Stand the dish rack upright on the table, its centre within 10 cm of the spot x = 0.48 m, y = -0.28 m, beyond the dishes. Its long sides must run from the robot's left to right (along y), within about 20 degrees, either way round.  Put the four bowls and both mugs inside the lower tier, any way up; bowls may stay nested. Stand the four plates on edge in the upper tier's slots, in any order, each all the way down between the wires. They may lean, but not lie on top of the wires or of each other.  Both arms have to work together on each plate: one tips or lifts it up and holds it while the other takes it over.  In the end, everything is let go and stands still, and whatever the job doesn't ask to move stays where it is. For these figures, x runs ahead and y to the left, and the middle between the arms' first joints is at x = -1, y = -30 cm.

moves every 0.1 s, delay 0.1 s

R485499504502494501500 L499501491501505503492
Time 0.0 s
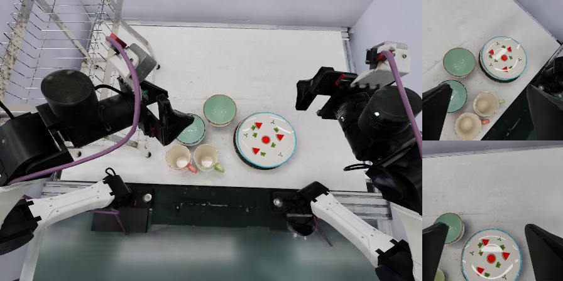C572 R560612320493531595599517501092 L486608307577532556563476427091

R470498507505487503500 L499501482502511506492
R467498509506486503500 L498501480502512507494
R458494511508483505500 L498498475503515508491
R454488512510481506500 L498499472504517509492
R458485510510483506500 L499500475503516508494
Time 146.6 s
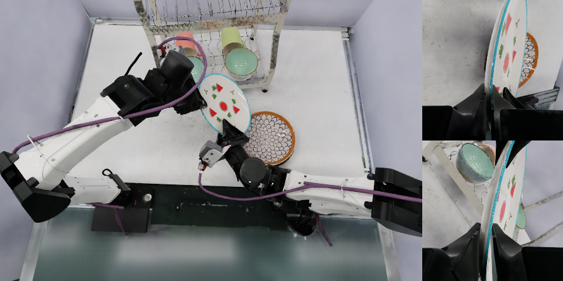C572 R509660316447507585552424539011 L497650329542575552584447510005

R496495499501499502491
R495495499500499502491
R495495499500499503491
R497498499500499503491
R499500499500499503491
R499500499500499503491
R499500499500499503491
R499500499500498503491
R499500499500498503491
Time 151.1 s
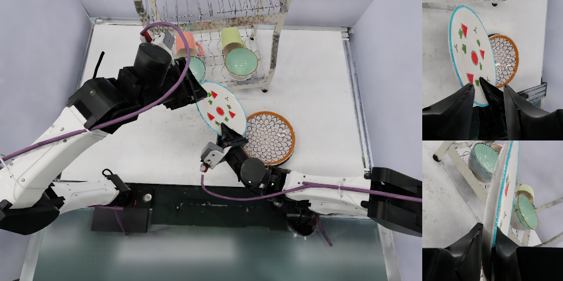C572 R508665315443511582552428546009 L494632327551562560579439495042

R504480505507504500492 L454543471481493509500
R503465506507505505492 L453543471481493508512
R503450506506505509492 L454545470481495508512
R503435506506505514492 L447550469480495508509
R501432506506505515492 L456546471481495507500
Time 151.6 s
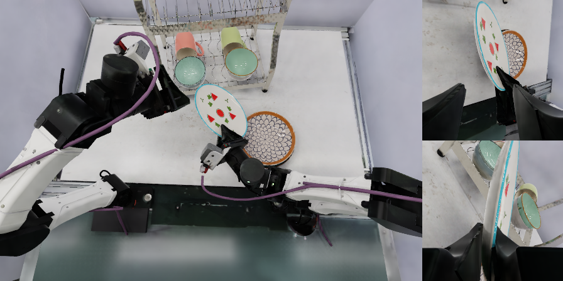C572 R508666314443514581550428548009 L479634322550562561580440496059

R499421507507506519492 L472540474481496506500
R499419507507506519492 L487538477480497505500
R501417507506506519492 L491539481479496505500
R503427507506506516492 L491539483479494505500
R505423506506506518492 L490539484479494505500
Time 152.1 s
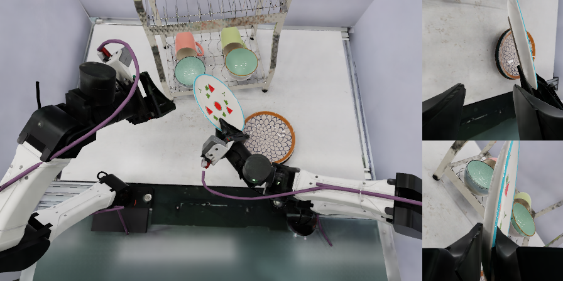C572 R506652314442506581560436548009 L472635319550561562581441493059

R506422506505507518492 L490539484479493505500
R506418506505507519492 L490539484479493505500
R508425506506507517492 L490539484479493505500
R510421506506507519492 L490539484479493505500
R512421507505507519492 L490539484479493505500
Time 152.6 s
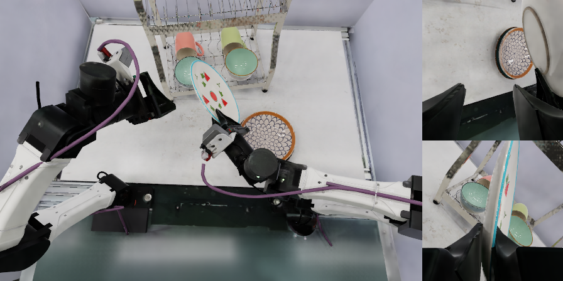C572 R503638315441499581568445548009 L472635319550561562581441493059

R512429507505507517492 L490539484479493505500
R512422507505507519492 L490539484479493505500
R513420509505508520492 L504541482480493505500
R514429509505508517492 L505531484483493504500
R513423511506508518492 L517526484488494503500
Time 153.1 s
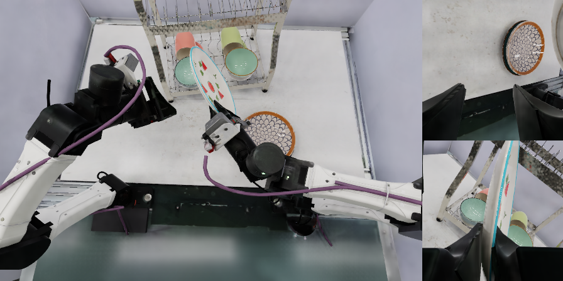C572 R502626315443493582575455549009 L473642317547569556583444500059

R512424512505508518492 L523521486492494503500
R510421516504508519492 L530523487495493504500
R511431513504507517492 L522518492496492503500
R512430515504506518492 L522517497498490503500
R512431515504505517492 L522515499499489502500
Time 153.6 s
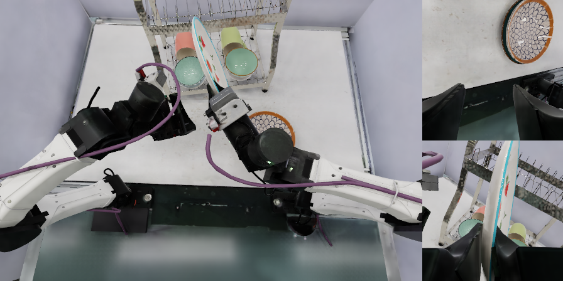C572 R501611319448485584583468546009 L484649310545574549585448500059

R508427521504505518492 L530518496499490503500
R506422524505504519492 L536521493499492503500
R506422525506503520492 L534521495499490503500
R505426528506503519492 L534518497500490502500
R505430530506502518492 L534515498501490502500
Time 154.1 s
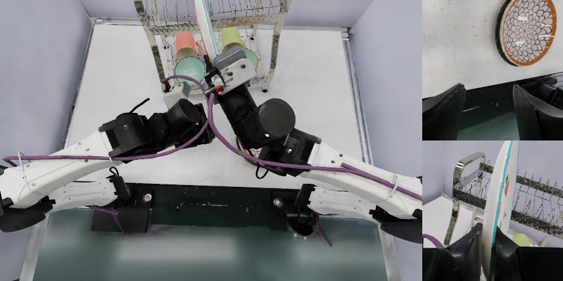C572 R499597329454480586588482543009 L498657307541576550588452502059

R504432531506502517492 L536511498502490501500
R504435533506501516492 L538508498502491501500
R504436533507501515492 L538508498503491500500
R505436533507501515492 L537509498502491501500
R506439533508501514492 L531512502502491501500
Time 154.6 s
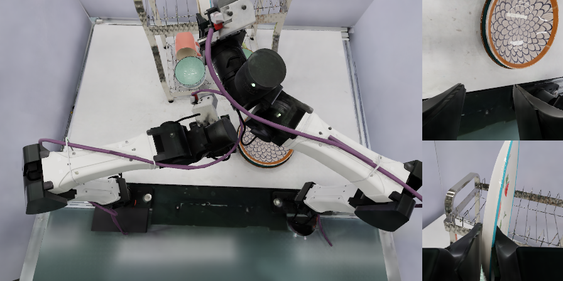C572 R495588346458477588591494541009 L514665303537578551589455503059

R505442533508501513492 L525512506502492501500
R504444533508501511492 L519513509502492500500
R504449533508500509492 L513513512502493500500
R504452533508500508492 L510512515502494500500
R504455532509500507492 L508512517502494500500
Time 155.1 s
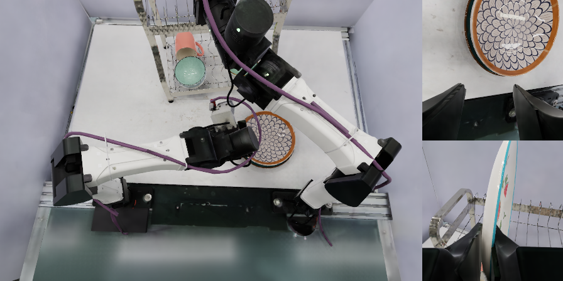C572 R493584364462477589592501540009 L524672303535578552590456505059

R505458531509500505492 L503507514502495500500
R506458528509501505492 L499503512502495500500
R509457522509501504492 L495500508502495501500
R512453515510502505492 L493500506501496502500
R516448504512502505492 L491501505501496503500
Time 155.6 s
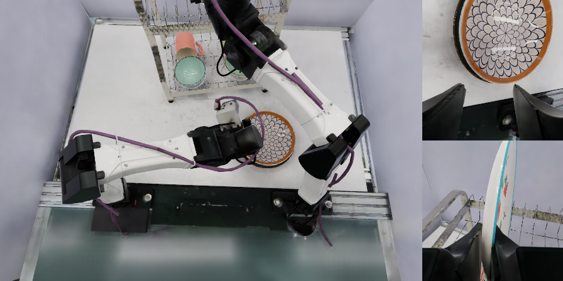C572 R489589381459483590591503542009 L528674305537576553588453505059

R518449499512503505492 L490502505501496504500
R519449496512504505492 L490502505501496504500
R519449496512504505492 L490502504501496504500
R519450497513505505492 L490502504501496504500
R519451498512505505492 L490502504501496504500
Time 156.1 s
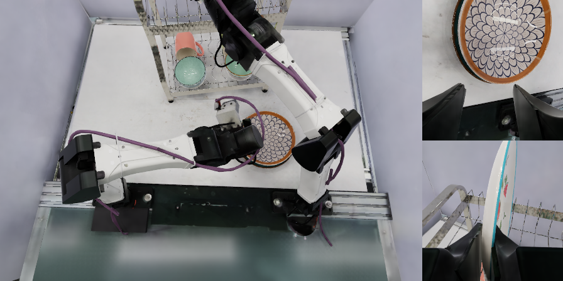C572 R488592384457488589590502544009 L528674305537576553588453505059

R520451499513505505492 L490502504501496504500
R520450499513505505492 L490502504501496504500
R520451499512505504492 L490502504500496504500
R520451498512506504492 L491502503500496503500
R520451497513506504492 L494501502499497502500
